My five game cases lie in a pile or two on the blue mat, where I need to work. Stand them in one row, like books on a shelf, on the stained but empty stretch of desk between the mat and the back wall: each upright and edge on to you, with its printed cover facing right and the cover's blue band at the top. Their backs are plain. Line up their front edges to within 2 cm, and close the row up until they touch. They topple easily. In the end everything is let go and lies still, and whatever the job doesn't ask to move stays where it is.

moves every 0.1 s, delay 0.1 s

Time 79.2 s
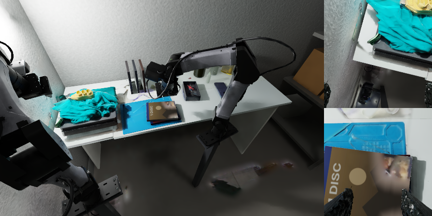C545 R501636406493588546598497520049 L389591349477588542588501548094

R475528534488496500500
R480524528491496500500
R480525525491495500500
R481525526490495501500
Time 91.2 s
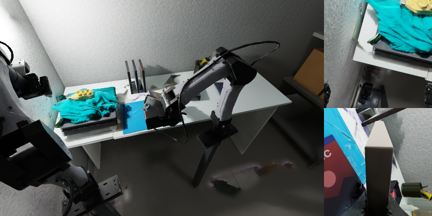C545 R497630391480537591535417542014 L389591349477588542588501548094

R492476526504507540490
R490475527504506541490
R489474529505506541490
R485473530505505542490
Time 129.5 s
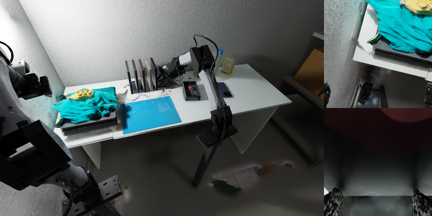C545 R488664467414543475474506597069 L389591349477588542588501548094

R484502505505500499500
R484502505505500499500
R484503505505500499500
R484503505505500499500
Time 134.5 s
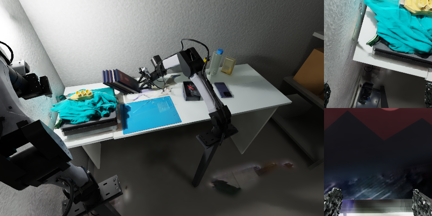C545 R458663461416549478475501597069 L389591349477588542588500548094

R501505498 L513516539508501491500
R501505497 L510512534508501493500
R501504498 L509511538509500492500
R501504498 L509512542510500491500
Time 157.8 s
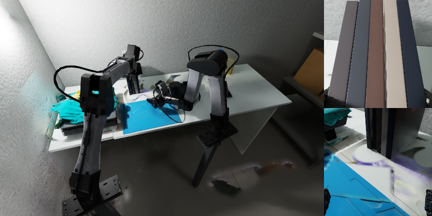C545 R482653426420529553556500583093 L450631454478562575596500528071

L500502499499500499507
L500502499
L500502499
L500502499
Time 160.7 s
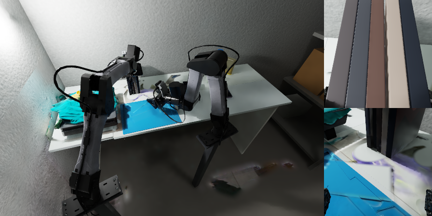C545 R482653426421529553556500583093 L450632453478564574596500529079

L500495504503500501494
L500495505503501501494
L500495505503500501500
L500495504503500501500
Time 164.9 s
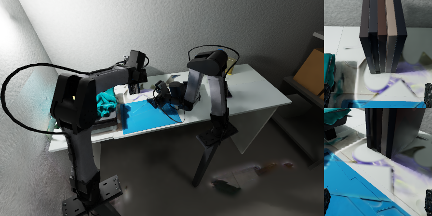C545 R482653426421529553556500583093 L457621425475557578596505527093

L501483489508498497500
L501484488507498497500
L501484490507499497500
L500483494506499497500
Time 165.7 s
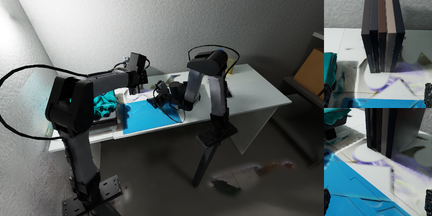C545 R482653426421529553556500583093 L458620422475554581596504527093

L499487497504499497500
L500491498503499498500
L500498499
L501503499
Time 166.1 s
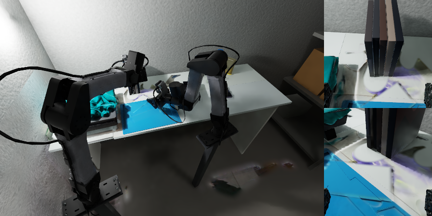C545 R482653426421529553556500583093 L457616422476551583596500528093

L501504500
L500503500
L500503500
L500502500
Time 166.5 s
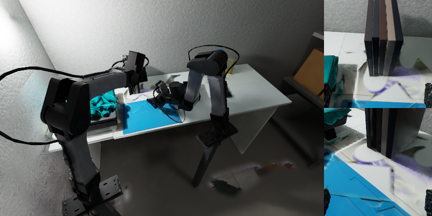C545 R482653426421529553556500583093 L458616421476551583596500528093

hold
hold
hold
hold
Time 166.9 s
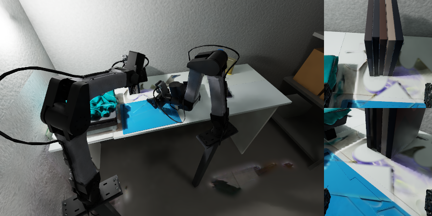C545 R482653426421529553556500583093 L458616421476551583596500528093

hold
hold
hold
hold
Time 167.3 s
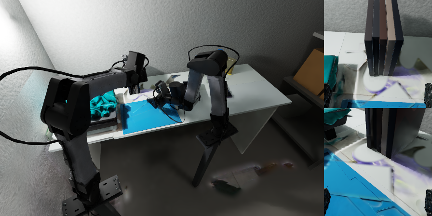C545 R482653426421529553556500583093 L458616421476551583596500528093

hold
hold
hold
hold
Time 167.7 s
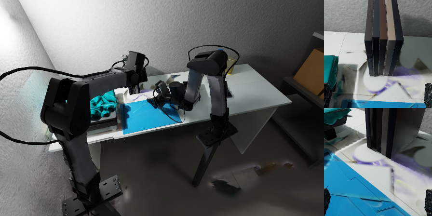C545 R482653426421529553556500583093 L458616421476551583596500528093

done
